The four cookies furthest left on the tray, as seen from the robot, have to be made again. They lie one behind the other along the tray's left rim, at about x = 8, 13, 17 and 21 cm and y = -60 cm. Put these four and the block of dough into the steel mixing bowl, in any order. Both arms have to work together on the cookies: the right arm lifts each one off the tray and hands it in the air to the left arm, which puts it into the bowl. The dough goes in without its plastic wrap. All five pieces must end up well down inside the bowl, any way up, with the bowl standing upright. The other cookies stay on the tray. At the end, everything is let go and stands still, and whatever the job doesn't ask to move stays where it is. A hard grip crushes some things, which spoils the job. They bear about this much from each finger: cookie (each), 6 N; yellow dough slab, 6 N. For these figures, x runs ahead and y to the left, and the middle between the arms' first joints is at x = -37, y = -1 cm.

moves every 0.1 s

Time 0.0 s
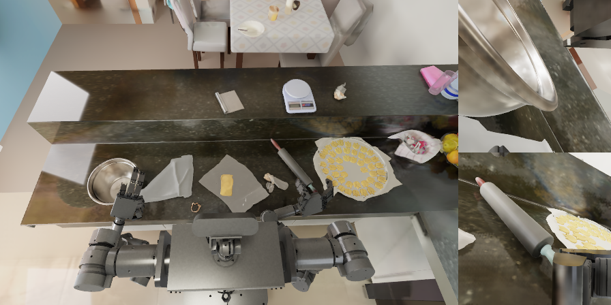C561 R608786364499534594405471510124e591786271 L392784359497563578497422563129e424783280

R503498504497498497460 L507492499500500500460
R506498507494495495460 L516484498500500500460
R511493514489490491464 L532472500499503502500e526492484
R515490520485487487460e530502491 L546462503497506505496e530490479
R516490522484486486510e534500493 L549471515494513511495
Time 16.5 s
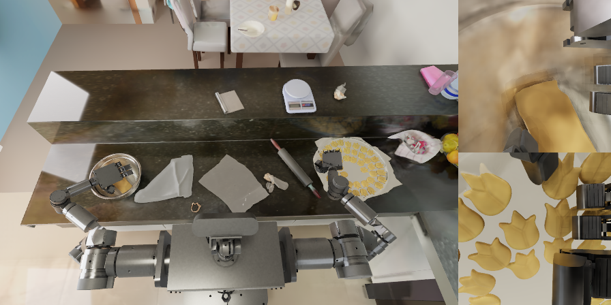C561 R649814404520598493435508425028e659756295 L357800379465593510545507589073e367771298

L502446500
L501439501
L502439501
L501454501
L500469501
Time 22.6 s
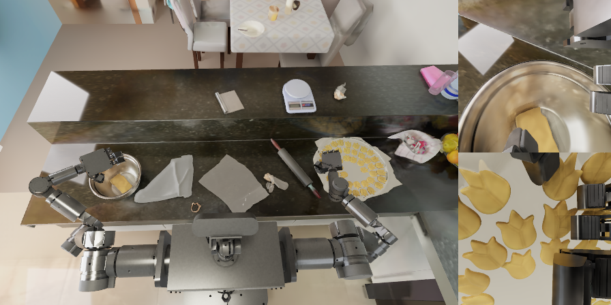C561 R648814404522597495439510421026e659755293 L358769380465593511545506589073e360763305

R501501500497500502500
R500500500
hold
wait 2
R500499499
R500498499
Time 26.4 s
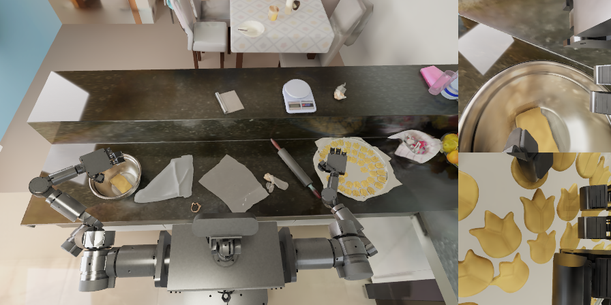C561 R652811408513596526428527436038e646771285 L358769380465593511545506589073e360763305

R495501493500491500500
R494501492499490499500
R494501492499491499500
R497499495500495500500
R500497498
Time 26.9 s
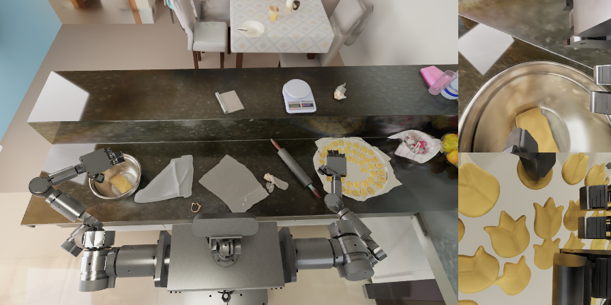C561 R649811405509596527437526427038e651767281 L358769380465593511545506589073e360763305

R500493500
R500490500
R499494497495501498500
R498499495489502495500
R495500494487502495500
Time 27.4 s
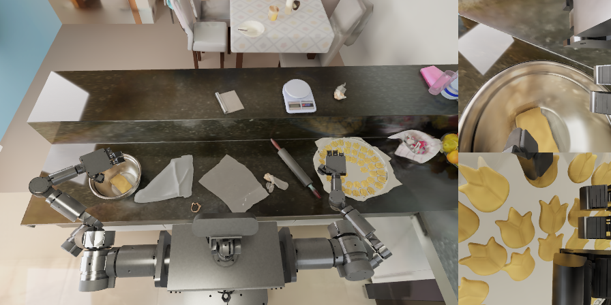C561 R649810403516598515438522425041e655763282 L358769380465593511545506589073e360763305

R494500493486502496500
R496499494487502496500
R497499495488502496500
R498502497493501498500
R499505500
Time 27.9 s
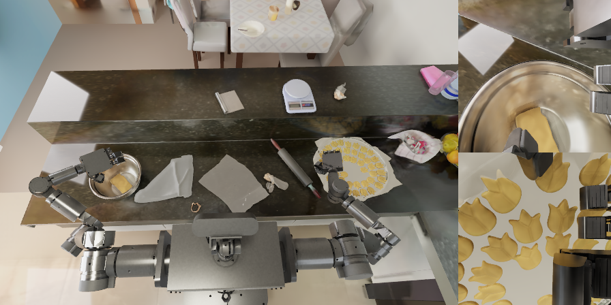C561 R647810401524597497437513423041e661754292 L358769380465593511545506589073e360763305

R500504500
hold
hold
hold
R502497503506502502500
R504495506511504504500
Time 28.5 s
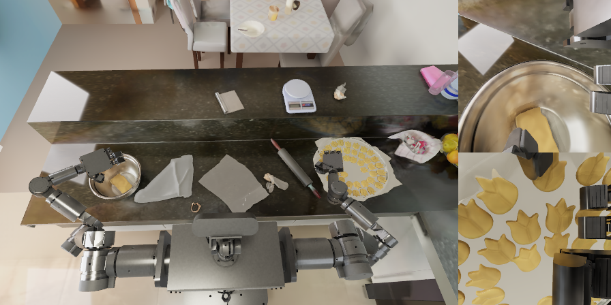C561 R648809402521598502435516426041e658758290 L358769380465593511545506589073e360763305

R505496507513504504500
R505497507515504504500
R505497506514504504500
R504496506512504504500
R502503503506502502500
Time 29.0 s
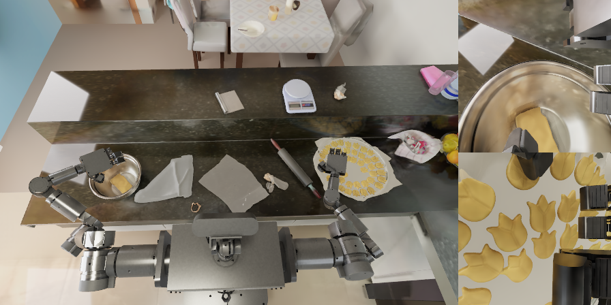C561 R650808405513596524428526435041e649769283 L358769380465593511545506589074e360763305

R501511500
R501509500
R500506500
R500504500
R500504500
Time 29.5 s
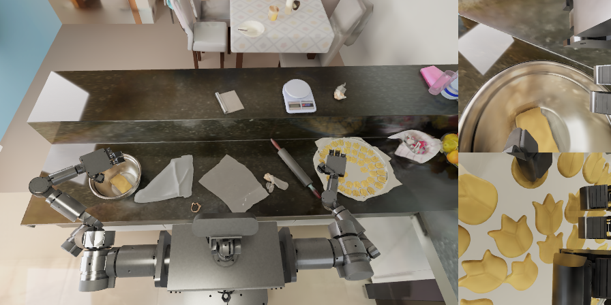C561 R650811405512596525428526436040e647770283 L358769380465593511545506589074e360763305

R503502502500497500500
R505501502500494500500
R506500501500493499500
R507500502500492499500
R505499501500495499500
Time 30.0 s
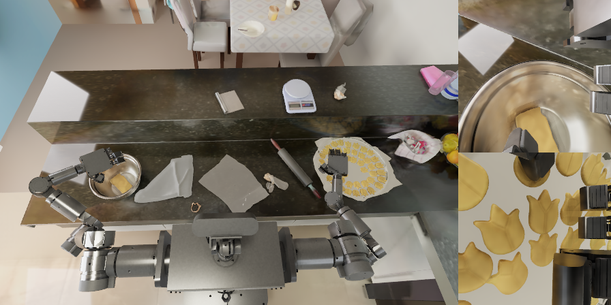C561 R652811407508596527435526428039e651766283 L358769380465593511545506589074e360763305

R503497500
R500493500
R500490500
R498494497495499497500
R495499494489497495500
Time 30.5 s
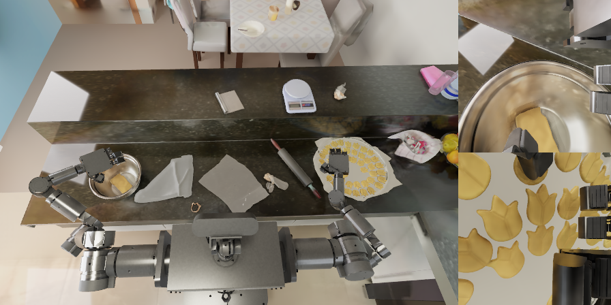C561 R652809405513597521438524426041e655762283 L358769380465593511545506589074e360763305

R493500492487496495500
R493499491486496494500
R493500493487496495500
R494499494488496496500
R497502496493498497500
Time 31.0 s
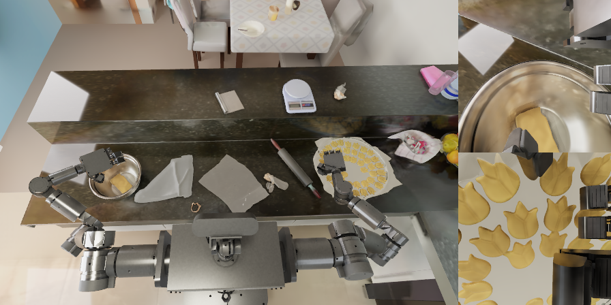C561 R648809401523597500446512417041e665749290 L358769380465593511545506589074e360763305

R500505500
R500503501
hold
hold
hold
R500500501501501500500
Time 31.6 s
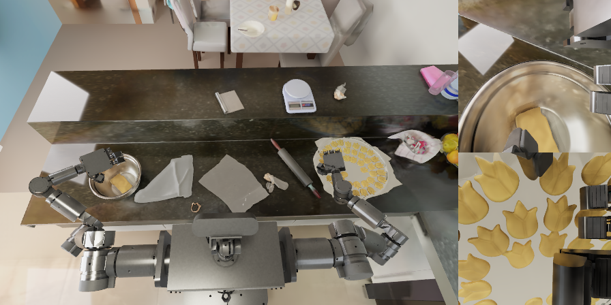C561 R649810401524597499446513417041e664749291 L358769380465593511545506589074e360763305

R500501502501503500500
R500503501
R500503501
R500504500
R500504500
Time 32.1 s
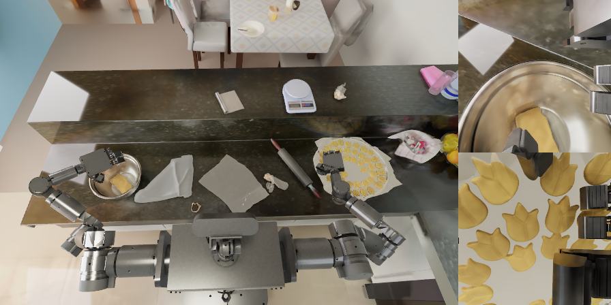C561 R649812402524597499444513418041e663751291 L358769380465593511545506589074e360763305

R500504500
R500504500
R499504499
R499503499
hold
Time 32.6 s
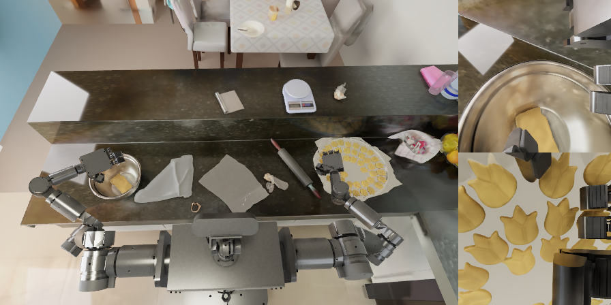C561 R648813402524597500444514418041e662752291 L358769380465593511545506589074e360763305

hold
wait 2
R501502500500500500493
R501503501500500500493
R501503501
hold
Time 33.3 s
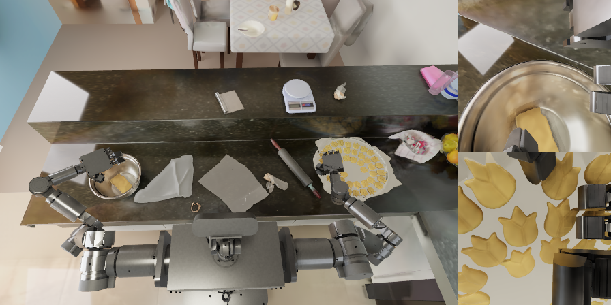C561 R648814402523597500444513418033e662753291 L358769380465593511545506589074e360763305

hold
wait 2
R500502500501500499500
R500502500
hold
hold
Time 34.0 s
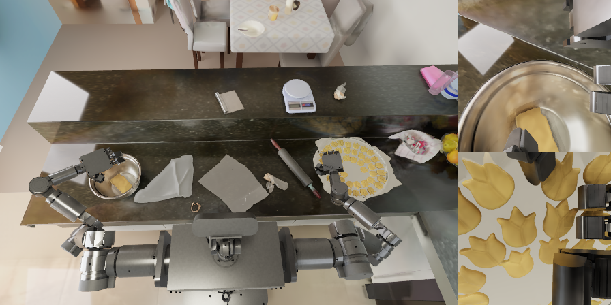C561 R648814403524597501444515418032e661754291 L358769380465593511545506589074e360763305

hold
hold
hold
R501501499500500500492
R501501499500500500492
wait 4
R500501500498500501500
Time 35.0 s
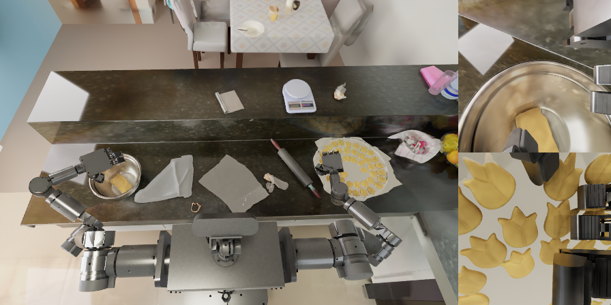C561 R648814403523597501444514418027e662753291 L358769380465593511545506589074e360763305

R500500501495501502500
R500500500497501502500
hold
hold
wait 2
R500499501
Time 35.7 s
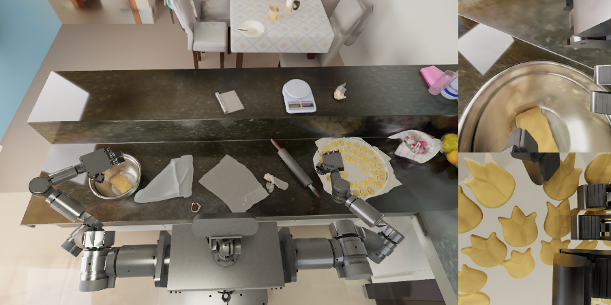C561 R649814403522598497444510418026e663751293 L358769380465593511545506589074e360763305

R501498501
R501498501
R500498501
R500496501
R501496501
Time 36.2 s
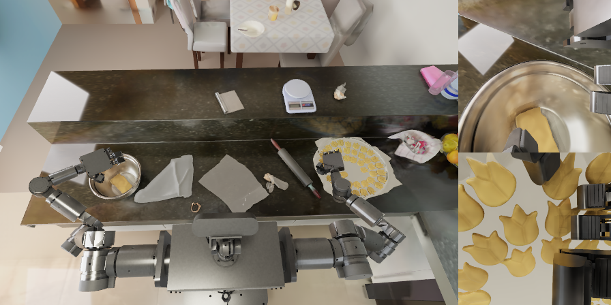C561 R649813402521598496443509418026e664749293 L358769380465593511545506589074e360763305

R501494501
R500491500
R500486500
R500483500
R500490500
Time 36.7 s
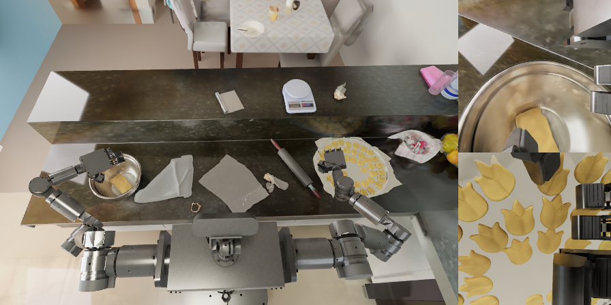C561 R649807402522598496444509418026e666745294 L358769380465593511545506589074e360763305

R500498501
hold
hold
hold
R502501505505497503535
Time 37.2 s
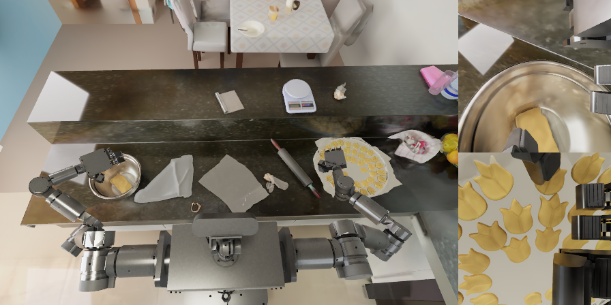C561 R649806404520598499444510418036e665746293 L358769380465593511545506589074e360763305

R504502511511494505535
R506503513513492505513
R504502515513491506500
R504504507508495503500
R505505504506497501500
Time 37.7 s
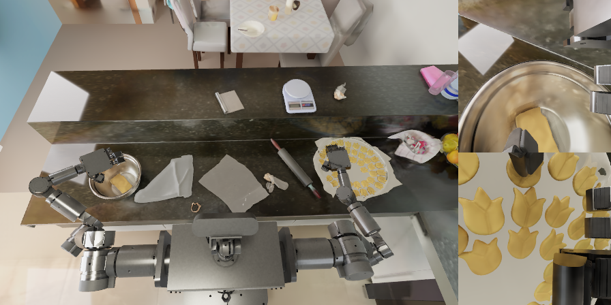C561 R651808409508598519452521415058e655762283 L358769380465593511545506589074e360763305

R503502506505497502500
R504502508507495501500e511488513
R503503506506497502500
R504503502502499497500
R500504500
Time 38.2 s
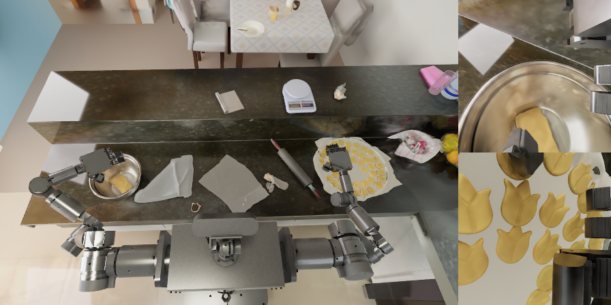C561 R652809412503596527455526414058e654763285 L358769380465593511545506589074e360763305

R500503500
R499502495500511500500
R499500490500521499500
R492502489501523504500
R492502490501519504500
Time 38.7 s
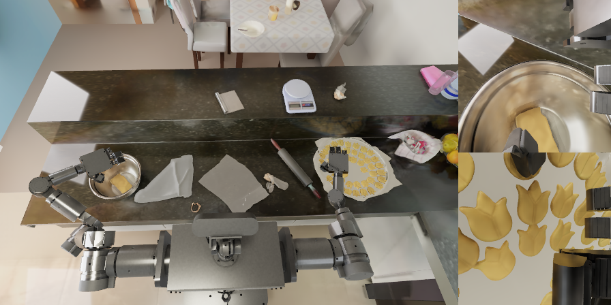C561 R652809408514596525435528429056e636776280 L358769380465593511545506589074e360763305

R491503487501523504500e463518501
R494501486500525501500e463515507
R494501487500523501500
R496499493501512501500
R497498499
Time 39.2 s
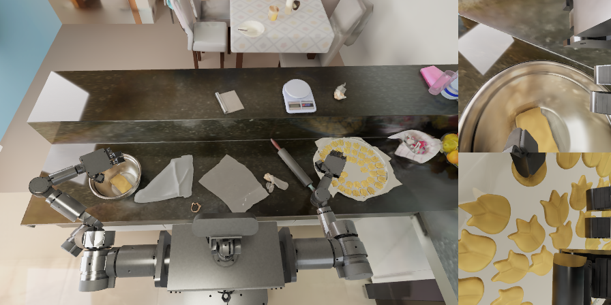C561 R650810403520596520415527455057e620783282 L358769380465593511545506589074e360763305

R500493500
R500488500
R498492495494496501500
R496499489488492501500
R494501486484488502500
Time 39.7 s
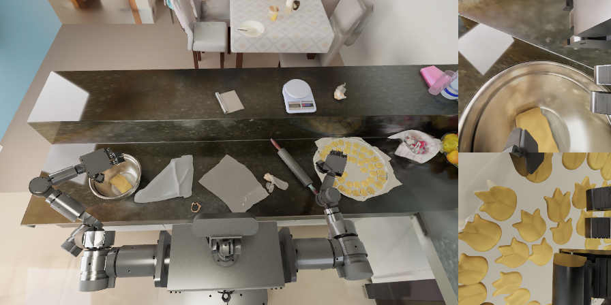C561 R649807399519598509420521444058e629779280 L358769380465593511545506589074e360763305

R493499484482486502500
R493498483482486502500
R494499482481486501500
R496499485483488501500
R496499487485489500500e546441521
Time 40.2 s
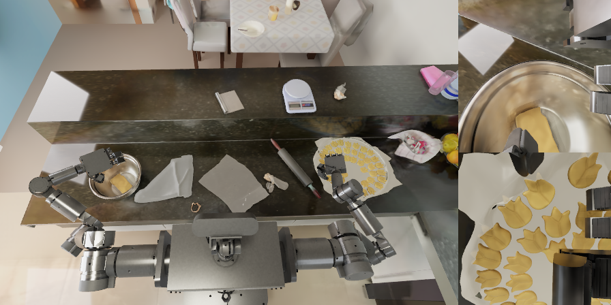C561 R646807390519596481436497423059e658759284 L358769380465593511545506589074e360763305

R497503493492494500500e529459516
R503504498
R501503500
Re502497502
Re502496502
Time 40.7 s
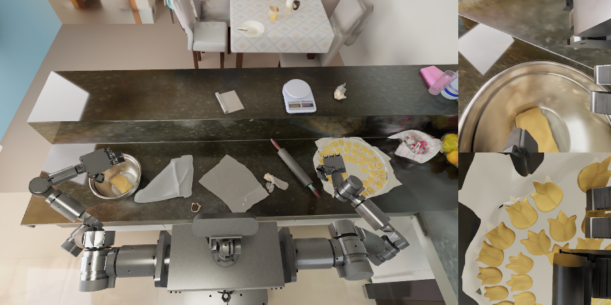C561 R646808390520595478439494421059e664749288 L358769380465593511545506589074e360763305

hold
hold
hold
R503500501500501501500
R506500502500502501500
R504502502e505490508
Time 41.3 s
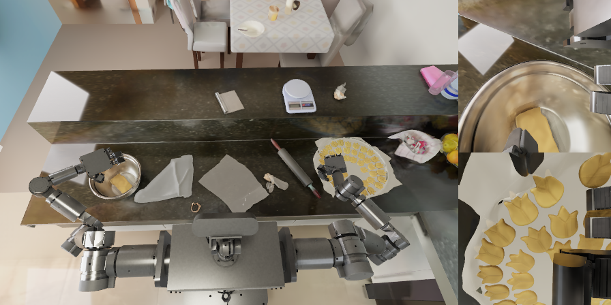C561 R647808390519596477438493422059e665748289 L358769380465593511545506589074e360763305

R501504501e505489509
R502504500
R501504500
R499503500e503493506
R498503500e504491508
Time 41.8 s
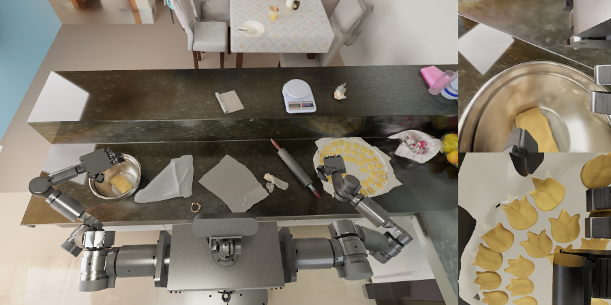C561 R647810390519595477438493422059e666745291 L358769380465593511545506589074e360763305

R498501500
R496500500
R496500499
R496500499e502493507
R498500500e503493507
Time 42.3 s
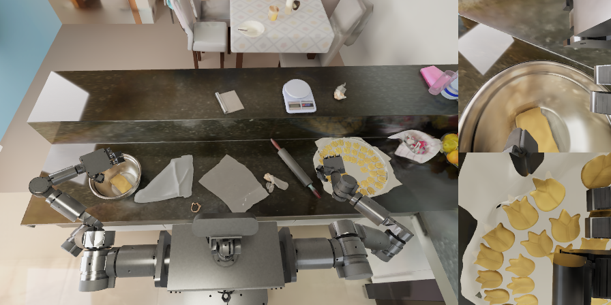C561 R647810390521595477437495422059e667743293 L358769380465593511545506589074e360763305

hold
hold
hold
R497500500
R495500499
R497500499
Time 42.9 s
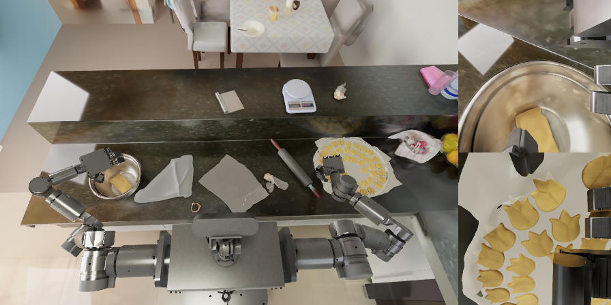C561 R646810390521595477437495422059e667743294 L358769380465593511545506589074e360763305

R498500500e501497503
R498500500
hold
hold
R498501500
R498501500
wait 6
R500498500
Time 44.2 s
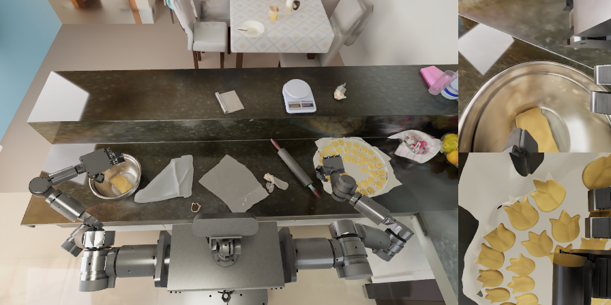C561 R646810390521595477437495422060e667742294 L358769380465593511545506589074e360763305

R502496501
R501495501
R500494500500500502500e505484506
R500493500500500505500e508477506
R500492500500500506500
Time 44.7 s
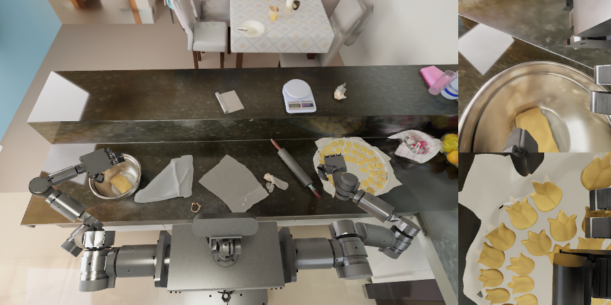C561 R646806390515596477438491422061e670735296 L358769380465593511545506589074e360763305

R500492499501500507500
R500491499501500508500
R499494499500500507500e506470506
R500495499500500506500e505470509
R502497499
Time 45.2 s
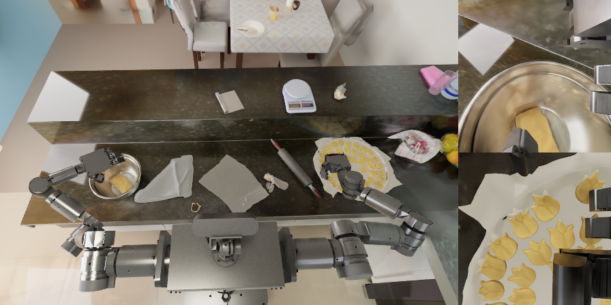C561 R644803390500598478440483422060e672723297 L358769380465593511545506589074e360763305

R501500500
hold
Re500495503
Re500495503
hold
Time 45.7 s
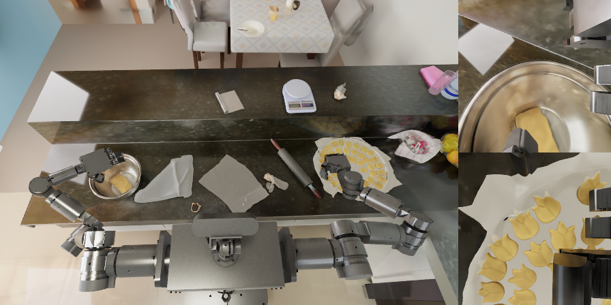C561 R644804389500597478440482422060e672722298 L358769380465593511545506589074e360763305

hold
hold
hold
hold
hold
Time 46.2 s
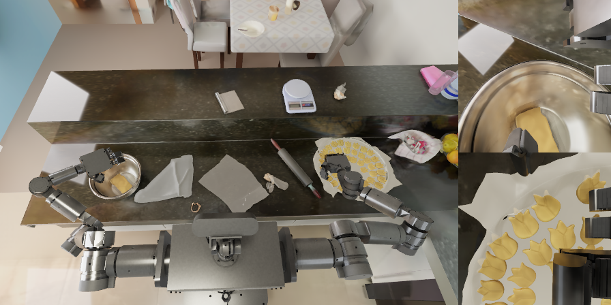C561 R644804389501597477440482422060e672723298 L358769380465593511545506589074e360763305

R505503501500499494500
R510507503499497488500
R507509503499497490500
R506509503500498492500
R503508502500499495500
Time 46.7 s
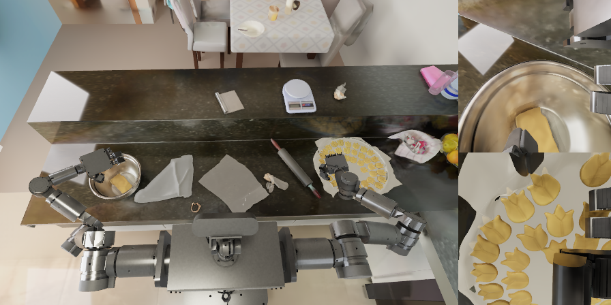C561 R648807391518596477441492420060e671728299 L358769380465593511545506589074e360763305

R500507501e499500506
R499506500e500497506
R500503501
R498502500
R497502500
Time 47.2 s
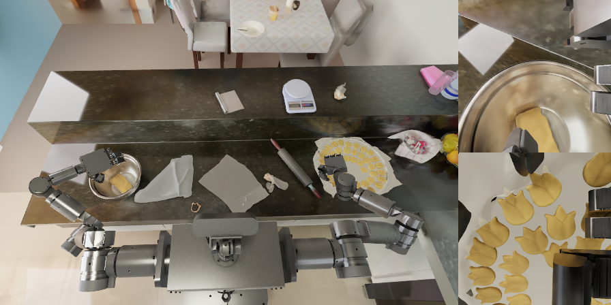C561 R648810391519596478441493420060e670729300 L358769380465593511545506589074e360763305

R496502500
R494501499
R496500499
hold
hold
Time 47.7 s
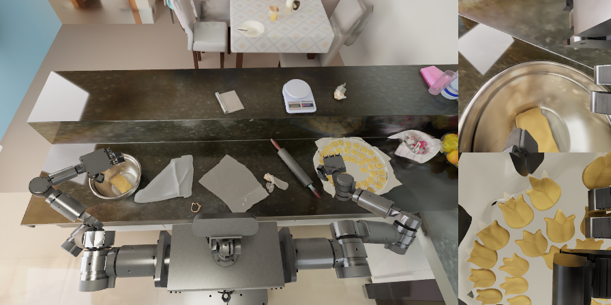C561 R647810391519596478441493420060e670730300 L358769380465593511545506589074e360763305

hold
R499499500
R499498500
hold
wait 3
R500498500
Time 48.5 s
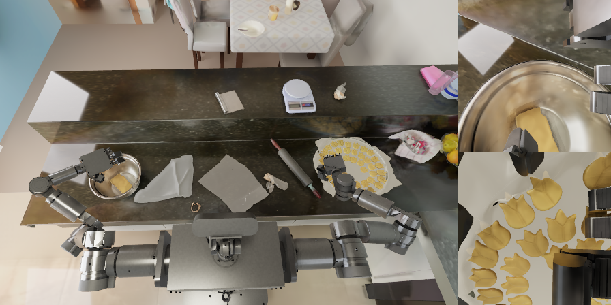C561 R647809391519595477441493420060e670730300 L358769380465593511545506589074e360763305

R500497500
R499497500
R500496500
R500497500
hold
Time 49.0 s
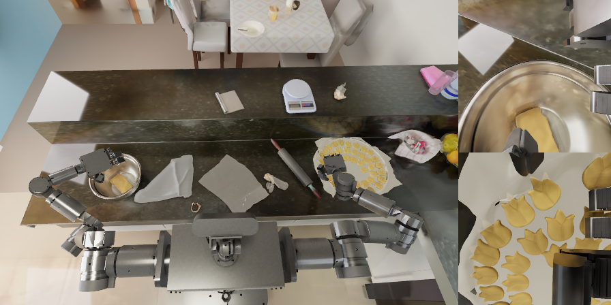C561 R646808390519595477441493420060e670728301 L358769380465593511545506589074e360763305

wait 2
R499498500500500501500
R497495500500500502500
R497494499500500504500
R498494499500500505500
R499496500
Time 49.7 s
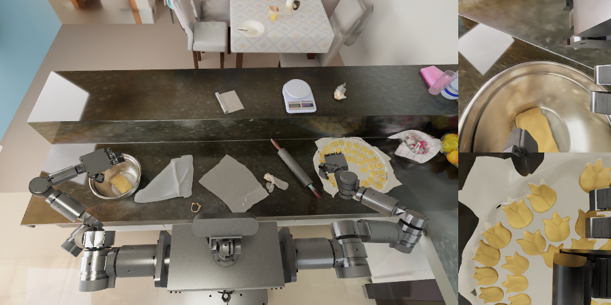C561 R645805391514597478441490420061e671725300 L358769380465593511545506589074e360763305

hold
hold
hold
R502504501500500497500
R505508501500500494500
R506507502500500495500
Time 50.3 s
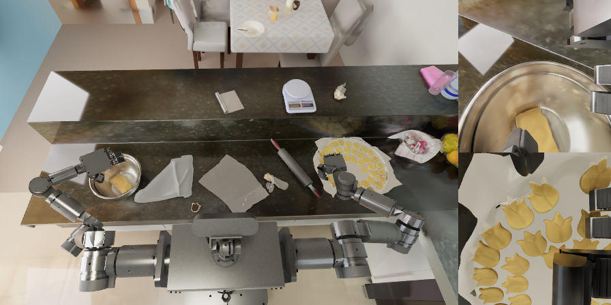C561 R646807391518596477441492420060e671728301 L358769380465593511545506589074e360763305

R508503503500500496500
R506504501
R502505500
R500505500
R499504500e499499505
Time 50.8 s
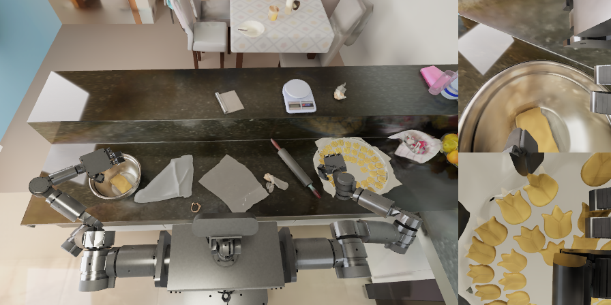C561 R647809391521595478441494420060e670730301 L358769380465593511545506589074e360763305

R496502499e499499505
R493501499
R494500500
R496499500
R499496499500500504500
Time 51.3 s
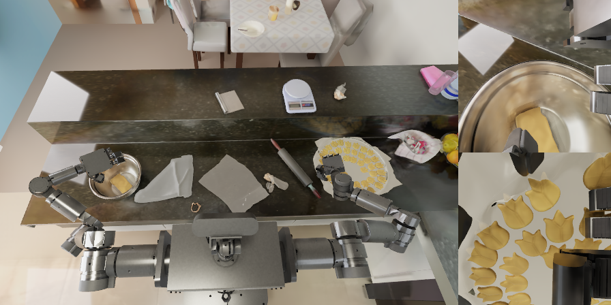C561 R646809391521595478441494420060e670729302 L358769380465593511545506589074e360763305

R500495499500500507500
R500494500501500510500
R501493500501501513500
R500493499500500512500e504471501
R500492499500500511500e503472502
